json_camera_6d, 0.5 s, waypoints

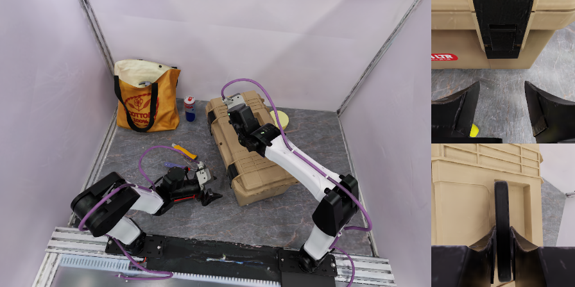R 121 -57 887, 5 -37 93, 88 -42 -22, 18. L 5 165 920, 93 -9 36, 29 80 -53, 68. Camera 953, 3 -55 -84
{"right": {"position": [0.121, -0.057, 0.887], "rotation": [-0.472, -0.827, -0.306, 0.880, -0.421, -0.222], "gripper": 0.018}, "left": {"position": [0.005, 0.165, 0.920], "rotation": [0.237, -0.594, -0.769, 0.286, 0.799, -0.529], "gripper": 0.068}}

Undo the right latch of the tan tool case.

{"right": {"position": [0.121, -0.057, 0.887], "rotation": [-0.472, -0.826, -0.307, 0.880, -0.420, -0.222], "gripper": 0.003}, "left": {"position": [0.026, 0.160, 0.921], "rotation": [0.236, -0.595, -0.768, 0.292, 0.797, -0.528], "gripper": 0.062}}
